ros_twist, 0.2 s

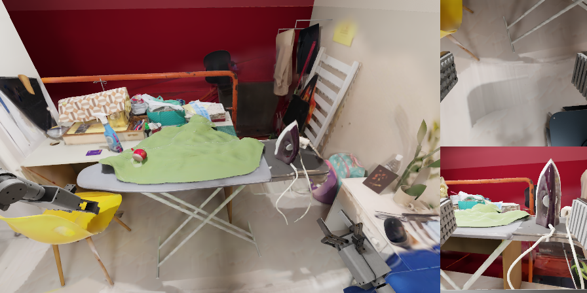R 502 -371 117, 92 33 22, 34 -94 -1, 81. L 507 452 152, 44 -3 -90, -9 -100 -1, 81. Base. Camera 55 -2 724, 82 0 -58, -1 -100 -1

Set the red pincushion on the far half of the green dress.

right_twist: {linear: {x: 0.000, y: 0.000, z: 0.000}, angular: {x: 0.00, y: 0.00, z: 0.00}}
right_gripper: {position: 0.081}
left_twist: {linear: {x: 0.000, y: 0.000, z: 0.000}, angular: {x: 0.00, y: 0.00, z: 0.00}}
left_gripper: {position: 0.081}
cmd_vel: {linear: {x: 0.047, y: 0.013}, angular: {z: -0.03}}
